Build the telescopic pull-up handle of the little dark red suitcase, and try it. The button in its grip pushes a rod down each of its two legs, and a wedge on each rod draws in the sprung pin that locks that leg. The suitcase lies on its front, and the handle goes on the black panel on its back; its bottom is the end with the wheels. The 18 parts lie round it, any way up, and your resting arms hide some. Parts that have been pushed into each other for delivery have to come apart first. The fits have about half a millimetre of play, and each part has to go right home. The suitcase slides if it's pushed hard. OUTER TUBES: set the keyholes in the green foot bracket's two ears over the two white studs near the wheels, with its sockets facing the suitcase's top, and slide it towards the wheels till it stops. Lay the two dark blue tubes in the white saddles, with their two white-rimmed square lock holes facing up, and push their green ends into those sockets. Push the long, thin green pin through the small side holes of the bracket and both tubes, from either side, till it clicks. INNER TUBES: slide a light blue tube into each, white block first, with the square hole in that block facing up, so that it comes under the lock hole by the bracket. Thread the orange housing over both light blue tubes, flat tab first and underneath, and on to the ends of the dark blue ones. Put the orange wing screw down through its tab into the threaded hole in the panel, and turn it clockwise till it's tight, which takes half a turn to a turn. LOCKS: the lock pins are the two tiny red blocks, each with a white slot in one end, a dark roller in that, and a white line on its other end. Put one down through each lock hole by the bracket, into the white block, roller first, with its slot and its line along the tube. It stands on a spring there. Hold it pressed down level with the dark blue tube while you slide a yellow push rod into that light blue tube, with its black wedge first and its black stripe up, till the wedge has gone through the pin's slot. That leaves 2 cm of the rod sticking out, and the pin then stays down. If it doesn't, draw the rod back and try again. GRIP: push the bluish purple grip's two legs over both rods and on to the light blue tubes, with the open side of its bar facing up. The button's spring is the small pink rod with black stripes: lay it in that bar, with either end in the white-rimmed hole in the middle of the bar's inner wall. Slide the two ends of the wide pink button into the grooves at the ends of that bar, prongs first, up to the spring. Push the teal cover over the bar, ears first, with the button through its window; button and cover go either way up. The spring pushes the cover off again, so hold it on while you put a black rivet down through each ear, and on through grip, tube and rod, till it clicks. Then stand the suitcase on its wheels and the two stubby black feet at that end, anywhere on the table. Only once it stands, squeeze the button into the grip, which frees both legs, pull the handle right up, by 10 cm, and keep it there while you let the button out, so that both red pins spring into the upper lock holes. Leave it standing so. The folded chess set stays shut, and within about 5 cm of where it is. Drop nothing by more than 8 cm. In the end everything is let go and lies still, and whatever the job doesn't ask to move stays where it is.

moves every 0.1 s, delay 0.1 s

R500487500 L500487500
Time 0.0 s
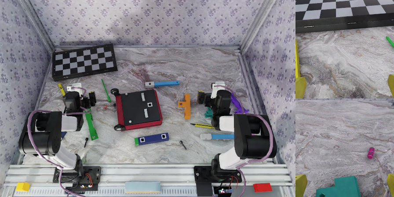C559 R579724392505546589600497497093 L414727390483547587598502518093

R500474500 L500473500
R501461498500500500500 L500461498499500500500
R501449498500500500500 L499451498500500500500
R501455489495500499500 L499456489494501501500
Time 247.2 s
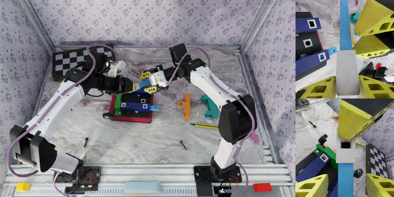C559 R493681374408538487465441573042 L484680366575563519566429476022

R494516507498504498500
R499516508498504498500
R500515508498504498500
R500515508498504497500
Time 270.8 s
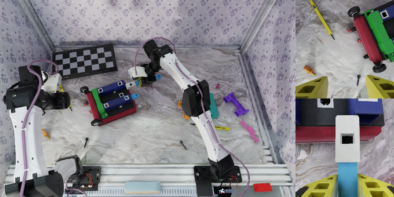C559 R487720401447584492464486592019 L414679352498589546600500504041

R507495507499502501490
R507494505499504500490
R507493504499505498490
R506493505501504498490
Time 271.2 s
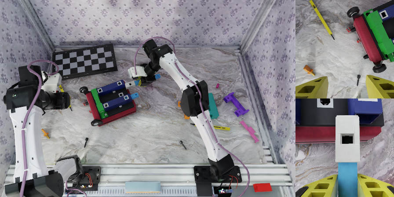C559 R487720402446584492463485592019 L414679352498589546600500504041

R504492505503503498490
R504494505503501499490
R503494506503500501490
R498494504503500502490
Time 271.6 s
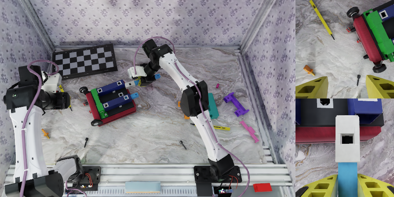C559 R486720402446584492464485592019 L414679352498589546600500504041

R494494502503500502490
R490494500502500502490
R489494498
R488495496
R487495494500502502490
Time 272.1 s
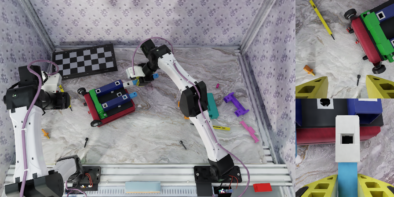C559 R483720402445583494463482591019 L414679352498589546600500504041

R487494493
R487495492
R488489491499502501490
R487489491
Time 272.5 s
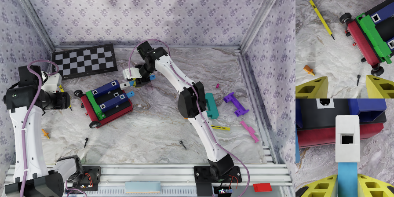C559 R480721401444583494464482592019 L414679352498589546600500504041

R492489493
R496489495
R501493497
R517497511500506497490
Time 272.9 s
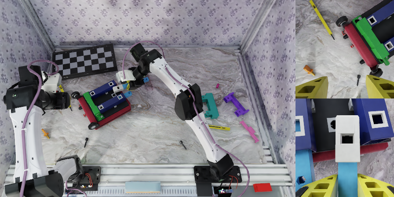C559 R469718393440580489458481589019 L414679352498589546600500504041

R528500521500509495490
R530502522500510494490
R528502520501509494490
R524502516501507494490
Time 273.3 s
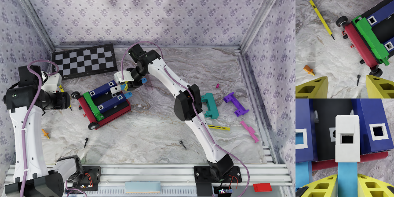C559 R470718394440579489460482590019 L414679352498589546600500504041

R516500510502505495490
R506496503502502497490
R501494499
R499493497
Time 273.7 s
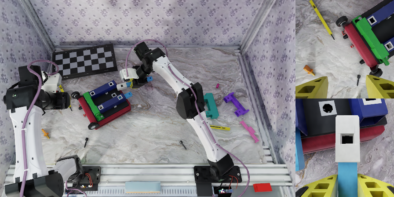C559 R476720399443582493465484592019 L414679352498589546600500504041

R498492498
R497492498
R497491498
R497491498
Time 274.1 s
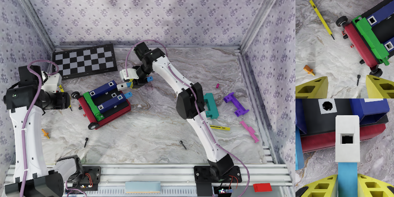C559 R476721399444582493465484592019 L414679352498589546600500504041

R498492499
R499494500
hold
R500503500
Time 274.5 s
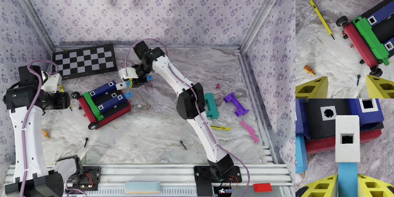C559 R476718398443582494465482592019 L414679352498589546600500504041

R500503500
R500503501
R500503500
R500503501
R500503501
R500503501
R500503501
R500502500
R499502501
R499502502500499500490
R499502502
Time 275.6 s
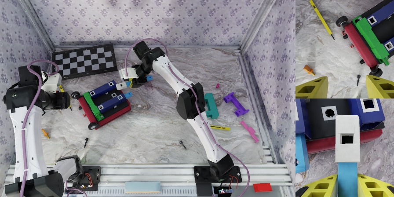C559 R476716398443582494465482592019 L414679352498589546600500504041

R499507502
R500516501498498498490
R500518501498498498490
R499517501498498498490
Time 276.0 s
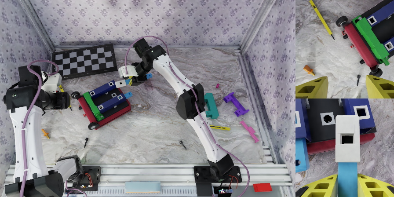C559 R475714399441581496465479591019 L414679352498589546600500504041

R501518500498498497490
R500517501498498498490
R501518500498498497490
R501518500498498497490
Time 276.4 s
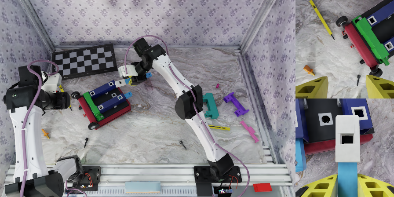C559 R475714399442581496464479591019 L414679352498589546600500504041

R501516500498499497490
R501513500
R501512500
R501512501499499498490
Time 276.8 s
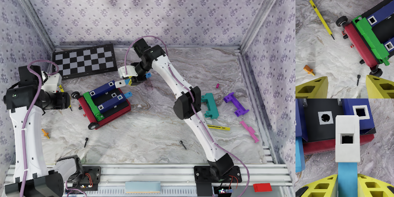C559 R475715400441581495463479590019 L414679352498589546600500504041

R501511502
R500511504501499498490
R501511503
R501511503
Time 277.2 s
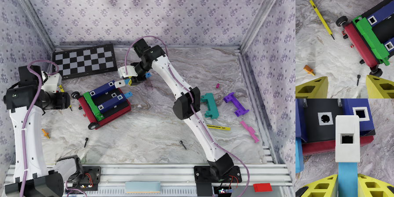C559 R474715400441580494462478590019 L414679352498589546600500504041

R502510503
R502510503
R502511502
R502511503
R502510502
R502509502
R502510502
R501510502
R502510502
R502510502
R502510502
R502510502
R502509502
R502509502
R505509503 L500508508497507504500
R508508505 L500516517493515507500
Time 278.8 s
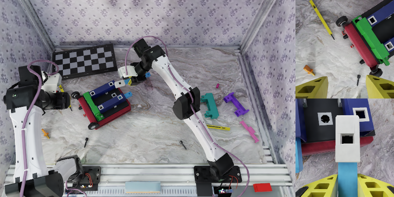C559 R474715400440580494461477589019 L414679352498589546600500504041

R512507506500501498490 L499527529488525510500
R516506506 L498532538486533513500
R523502507502500498490 L496533545486539514500
R531498509504500498490 L495528548488542514500
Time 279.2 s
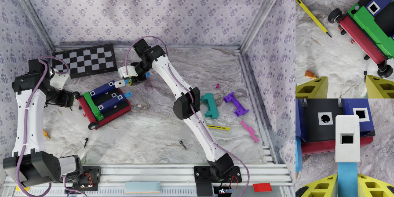C559 R474715400439579493460477589019 L413691358502596529598503482041

R546486512509499496490 L495524549490545513500
R556475516515498495490 L495526548489546511500
R560448520519497501490 L496526542489543509500
R565425517521497505490 L497524537489541507500
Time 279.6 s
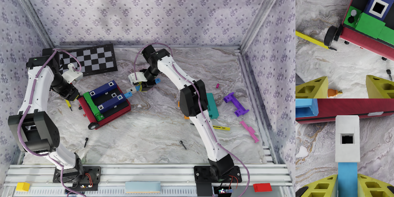C559 R490729399451586486457490590019 L411702373502599512582505444041

R569422509516500505490 L498521527491534505500
R572436500510504503490 L500519519491529503500
R567456488502507501490 L501519507493520502500
R563470477495509499490 L502519501495513501500
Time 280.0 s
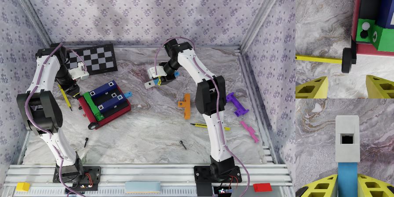C559 R517720402453588494462487592019 L410711384501600503560502420041

R551471473493509500490 L503512498497508501500
R542467473493509501490 L503510497497505501500
R529462476496507502490 L503507497497504501500
R520461478498506503490 L503506497497503501500
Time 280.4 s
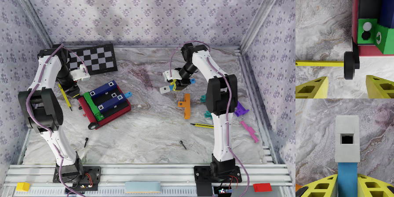C559 R532724396457589485471501596019 L410712384501600503556502417041

R510460484502504504490 L503506496497503501500
R504461488504503504490 L503506496497503500500
R500460493506502504490 L503506497497502500500
R499460495506502504490 L502504498
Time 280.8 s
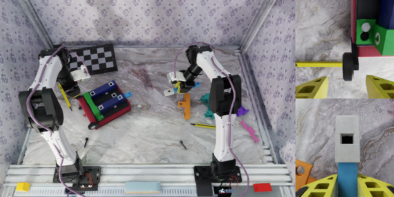C559 R536724393458589482473507596019 L410713384500600502555502416041

R499460496506501505490 L501504498
R499460496506502505490 L501502498
R499462497506501505490 L500501498
R498468498506501504490
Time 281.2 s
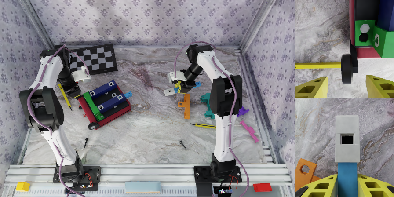C559 R537721392458589483474506596019 L410714384500600501554501416041

R497477499505501504490
R496487500503500503490
R497495501
R499501501
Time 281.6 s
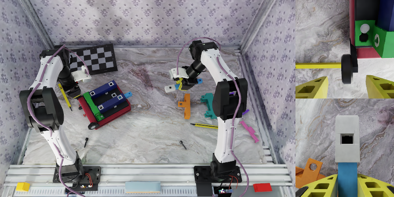C559 R536714391455588488474500597019 L410714384500600501554501416041

R499502501
R500502502
R500502502
R500502502
R500502502
R500502502
R500502502
R500502502
R500502502
R500502502 L498506497500499500500
R500502502 L496511495500497500500
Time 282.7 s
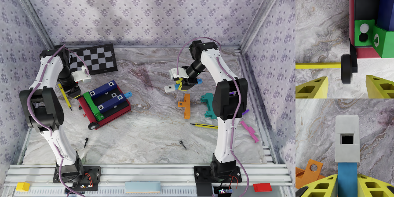C559 R536713391454588487474500597019 L411714384500600501554500416041

R500502502 L496514496501496500500
R500502501 L496512504505496500500
R500503501 L496510508506497500500
R500503501 L496509509506497500500
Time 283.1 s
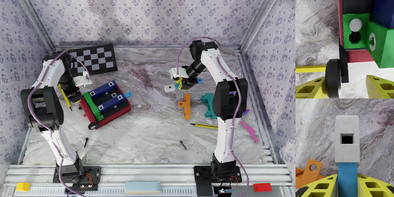C559 R536713392454588488474500597019 L410721380500600495555496416041

R500503501 L497503509506497500500
R500503500 L498500510506497500500
R500502500 L498497510506497500500
L498496510506497500500
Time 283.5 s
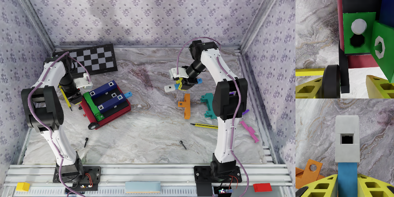C559 R536713392454588488474500597019 L410723380500600496555496416041

L498496509506498500500
L498496509506498500500
L498496508505498500500
L498495506504498500500
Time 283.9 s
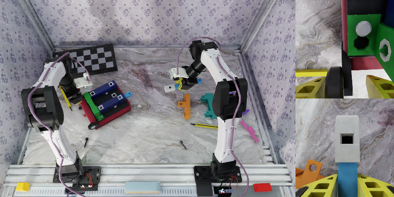C559 R536713392454588487474500597019 L410724381500600497556498417041

L499495504503499500500
L500495503
L500495502
L500495501
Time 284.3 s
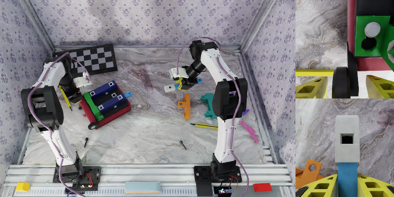C559 R536713392454588488474500597019 L410724382500600499557500418041

L501495501
L501496501
L501497501
hold
hold
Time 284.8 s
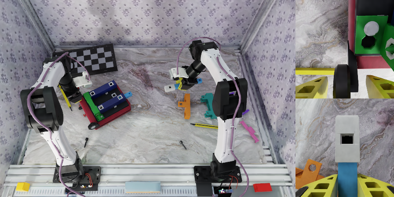C559 R536713392454588488474500597019 L410723382499600500557501418041

L501499501500500499467
L501499501500500499467
L500499501500500500483
L501499500500500499487
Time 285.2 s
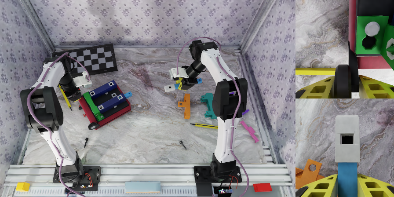C559 R536713392454588488474500597019 L410723382499600501557501418022

L501499500500500499487
L501499500500500499487
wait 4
L507500504
L514500509
L521500511500501499490
L526500512500502499490
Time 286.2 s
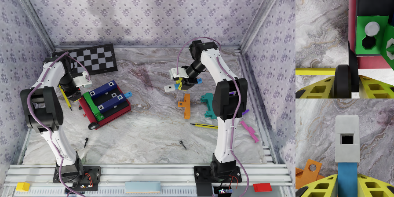C559 R536713392454588488474500597019 L410722382499600500556501417022

L536501510501503499490
L543502507500504498490
L546502504500506498490
L548503503500507497490
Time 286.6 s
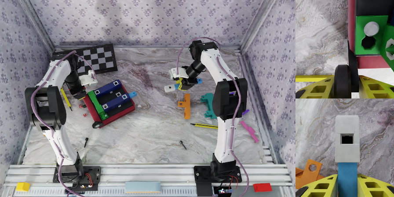C559 R536714392454588488474500597019 L416722385497600501552502415022

L549504501499507497490
L550505499499508497490
L552506498498508496490
L552506496498509496490
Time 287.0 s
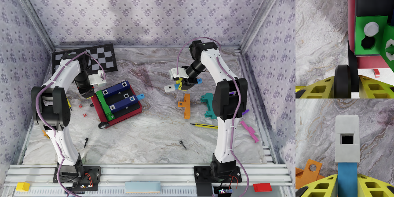C559 R536714392454588488474500597019 L426721386496600503546504411022

L552507496497509496490
L552508495497509496490
L552509494496509496490
L553509493496509495490
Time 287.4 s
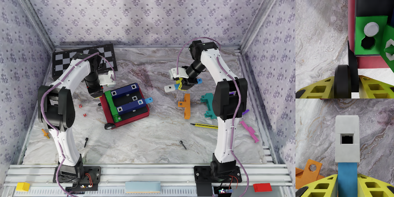C559 R536714392454588488474500597019 L437720386496600504538505407022

L553509492496508495490
L554509491496508495490
L550510491495507496490
L546510491495507496490
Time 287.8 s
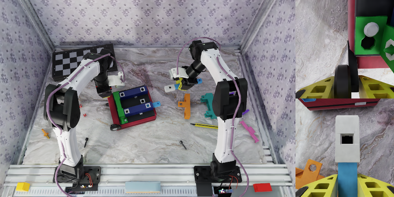C559 R536714392454588488474500597019 L448720386496600505530506405022

L535509491495504496490
L526509491496502496490
L521509492496501496490
L520509492496501496490
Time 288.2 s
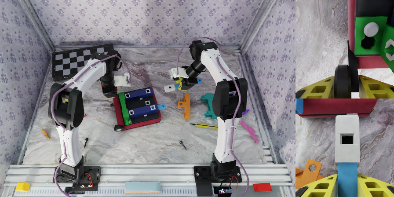C559 R536714392454588488474500597019 L453720386496600504526505404022

L520509492496501496490
L520509492496501496490
L518508493496501496490
L516508494497501496490
L513507495497501496490
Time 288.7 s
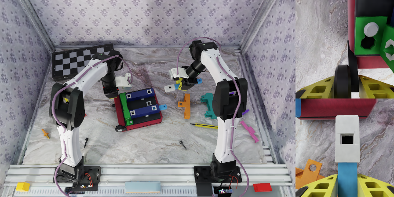C559 R536714392454588488474500597019 L455721386497600503526504403022

L511506495497501497490
L510506496498501497490
L509506496498501497490
L507505497498500497490
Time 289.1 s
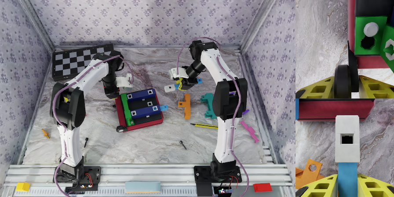C559 R536714392454588488474500597019 L456721385498600502525503403022

L506505497
L503503498
L503503498
L503503498
L503503498
L503503498
L503503498
L503503498
L503503498
L503503498
L503503498
R491507500 L503503498
R483513500 L503503498
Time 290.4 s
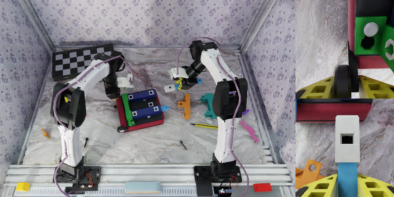C559 R536714392454588488474500597019 L457722385498600502525502403022

R480514499 L503503498
R477512499501500501490 L503503498
R479509500 L503503498
R481507501 L503503498
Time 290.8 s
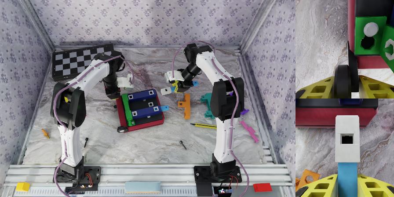C559 R531718390455588486473501596019 L457722385498600502525502403022

R486502502 L503503498
R490500502 L503503498
R494498502 L503503498
R496498502 L503503498
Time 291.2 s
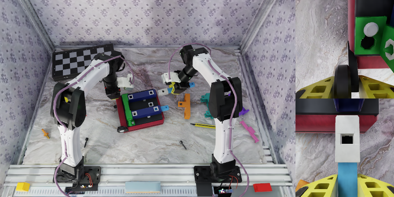C559 R528720390454588487473500596019 L457722385498600502525502403022

R496497501 L503503498
R496497501 L503503498
R496497500 L503503498
R497497500 L503503498
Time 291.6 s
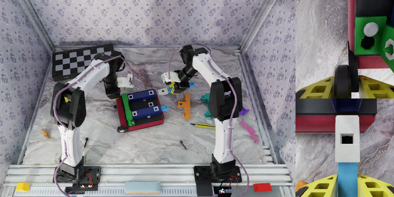C559 R528720390454588488474500597019 L457722385498600502525502403022

R497498500 L503503498
R498498500 L503503498
R499498500 L503503499
R499498500 L503503498
R499498500 L503503498
R499498500 L503503499
R499498500 L503503498
R499498500 L503503498
R499498500 L503503498
R499498500 L503503498
L503503498
L503503498
R499498499 L503503498
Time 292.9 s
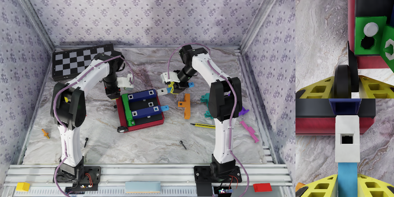C559 R527720391454588488474500597019 L457722385498600502525502403022

R498499498501501501490 L503503498
R497499498 L503503499
R496498497501501502490 L503503498
R497495499502501502490 L503503498
R498493500503501502490 L503503498
